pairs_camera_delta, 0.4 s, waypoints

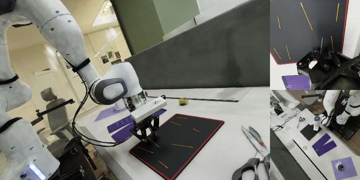R 70 213 590, 37 91 20, -84 42 -33, 30. Camera 353, -37 -91 -20

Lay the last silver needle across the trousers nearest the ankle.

position x=+2 y=-1 z=+0 rotation rx=+0.2 ry=+0.5 rz=-0.1 grip=-1
